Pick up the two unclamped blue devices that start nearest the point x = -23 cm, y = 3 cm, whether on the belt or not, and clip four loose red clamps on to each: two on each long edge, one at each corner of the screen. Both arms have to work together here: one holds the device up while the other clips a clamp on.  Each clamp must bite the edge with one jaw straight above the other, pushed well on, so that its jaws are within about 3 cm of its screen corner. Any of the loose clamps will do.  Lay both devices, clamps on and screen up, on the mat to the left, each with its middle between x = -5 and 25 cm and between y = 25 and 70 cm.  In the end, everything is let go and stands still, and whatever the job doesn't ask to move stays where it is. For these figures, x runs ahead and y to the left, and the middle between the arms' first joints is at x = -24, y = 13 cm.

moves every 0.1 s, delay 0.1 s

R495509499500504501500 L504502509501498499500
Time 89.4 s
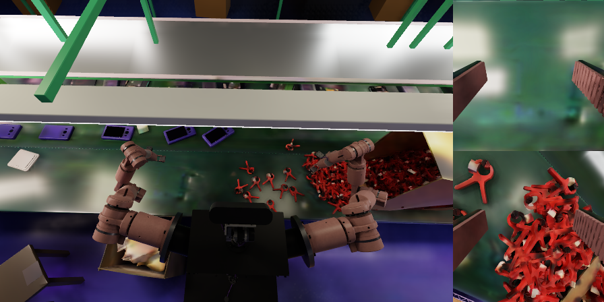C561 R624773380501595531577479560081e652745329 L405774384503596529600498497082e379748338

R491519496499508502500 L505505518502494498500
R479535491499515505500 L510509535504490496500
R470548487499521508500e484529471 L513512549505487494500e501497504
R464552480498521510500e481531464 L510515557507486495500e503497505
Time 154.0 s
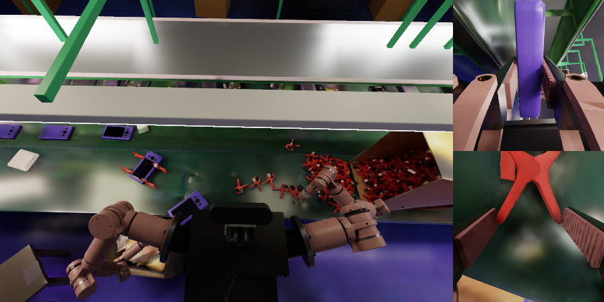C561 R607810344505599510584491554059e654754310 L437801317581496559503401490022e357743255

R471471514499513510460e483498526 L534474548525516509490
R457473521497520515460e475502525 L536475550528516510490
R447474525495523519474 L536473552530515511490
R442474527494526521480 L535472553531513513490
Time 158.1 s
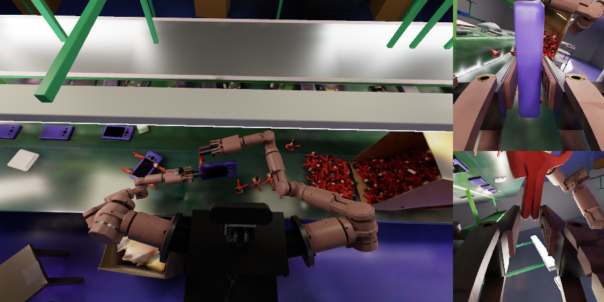C561 R469738378403519482514480403021e567733331 L471773367599500514514469406022e353749306

R502517496
R501513496
R501509497
R500504499
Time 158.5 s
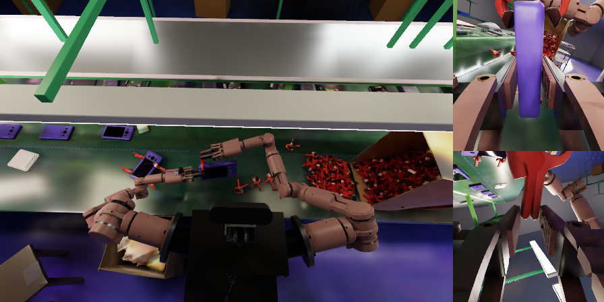C561 R470744376404520482514480403021e569736330 L471773367599500514514469406022e353749306

hold
hold
hold
R501500500500500499540
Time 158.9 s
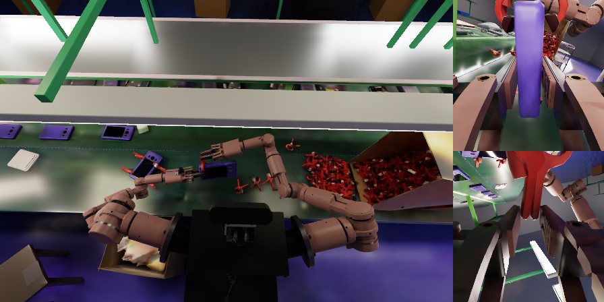C561 R470744376404520482514480403021e569736330 L471773367599500514514469406022e353749306

R501500500500500499540
R500500500500500500540
R500500500500500500535
R500500500500500500522
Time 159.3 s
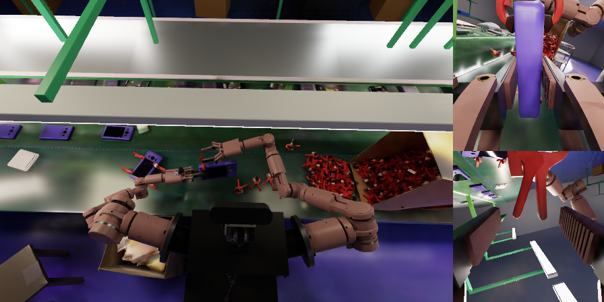C561 R470744377404520482514480403069e569736330 L471773367599500514514469406022e353749306

R500500500500500500512
hold
hold
hold
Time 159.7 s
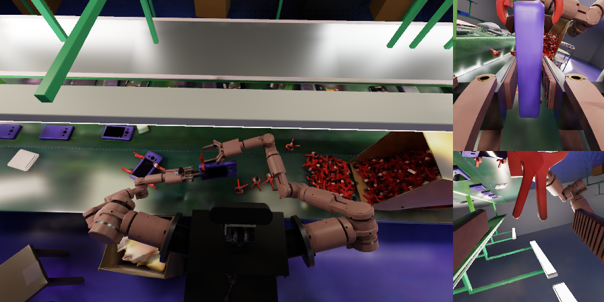C561 R470744377404520482514480403080e569736330 L471773367599500514514469406022e353749306

hold
R501499500
R502498501
R509494503
R517489503
R527493494503498497500
